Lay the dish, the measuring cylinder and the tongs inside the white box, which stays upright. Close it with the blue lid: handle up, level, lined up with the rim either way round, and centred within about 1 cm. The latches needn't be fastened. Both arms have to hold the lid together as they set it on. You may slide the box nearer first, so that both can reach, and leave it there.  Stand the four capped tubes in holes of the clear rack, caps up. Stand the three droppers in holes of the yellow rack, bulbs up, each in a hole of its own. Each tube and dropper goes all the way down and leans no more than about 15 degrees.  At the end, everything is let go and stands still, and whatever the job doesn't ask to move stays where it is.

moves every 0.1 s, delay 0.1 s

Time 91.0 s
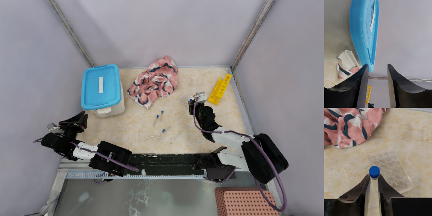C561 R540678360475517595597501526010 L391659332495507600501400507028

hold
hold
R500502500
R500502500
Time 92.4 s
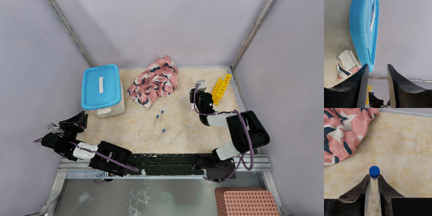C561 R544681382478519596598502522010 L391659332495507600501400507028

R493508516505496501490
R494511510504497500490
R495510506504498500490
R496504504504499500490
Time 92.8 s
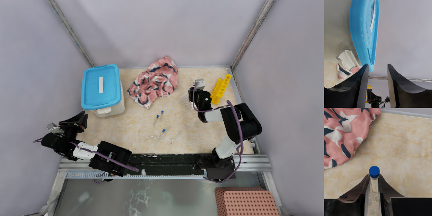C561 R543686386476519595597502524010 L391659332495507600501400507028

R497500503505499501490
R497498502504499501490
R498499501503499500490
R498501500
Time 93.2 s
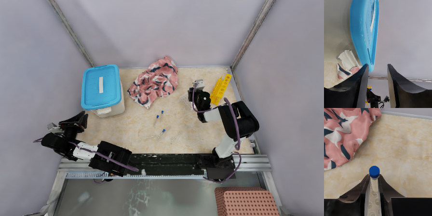C561 R542686387476517596597502524010 L391659332495507600501400507028

R498501500
R498501500
R498502499
R498502499
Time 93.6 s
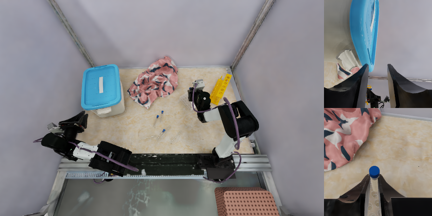C561 R542686387476515596597502524010 L391659332495507600501400507028

R499502498
R500503498
R500503498
R500504498
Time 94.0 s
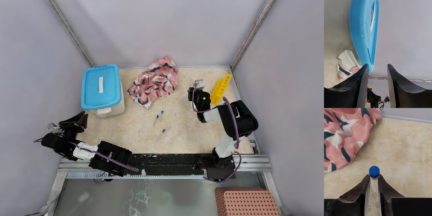C561 R542685388476514596597501524010 L391659332495507600501400507028

R500504498
R501504498
R501504498
R501503498
R500502499
hold
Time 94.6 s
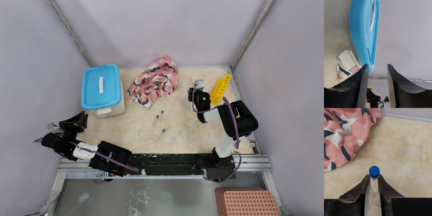C561 R542686387476515596597501524010 L391659332495507600501400507028

hold
R500503499
R500506498498500500490
R499507497
R499506498
R500504499
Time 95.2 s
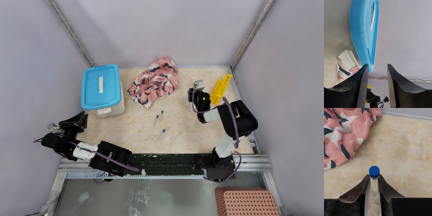C561 R542687387476516596597501524010 L391659332495507600501400507028

R500502500
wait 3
R500501500
R499503500
R499505500499500500490
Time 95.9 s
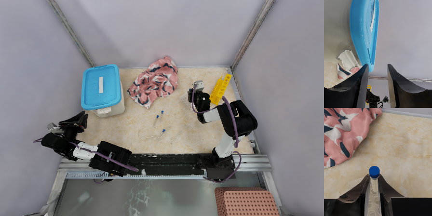C561 R542688387476517596597501524010 L391659332495507600501400507028

R499507500
R499506500
R499510500
R499513500
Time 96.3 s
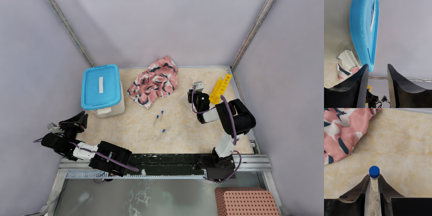C561 R542691386476519595597501525010 L391659332495507600501400507028

R499512501
R498509501
R498501502503500502490
R499497502503500502490
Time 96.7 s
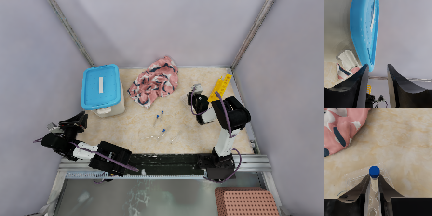C561 R542697386476520595597501525010 L391659332495507600501400507028

R499496502
R499497501
R499497501
R499496501
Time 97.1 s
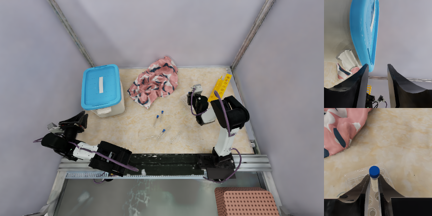C561 R542697386476519595597501524010 L391659332495507600501400507028

R499496501
R499497501
R499497501
R499497501
R499498500
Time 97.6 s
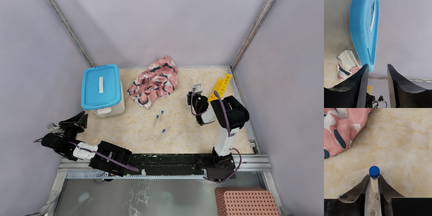C561 R542697386476518595597501524010 L391659332495507600501400507028

hold
hold
hold
R500500500500500500515
R500500500500500500515
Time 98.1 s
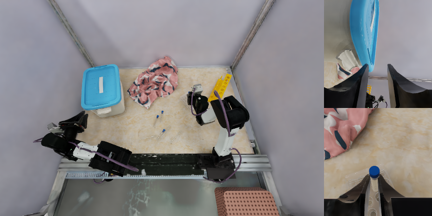C561 R542696387476518595597502524011 L391659332495507600501400507028

R500500500500500500514
hold
hold
hold
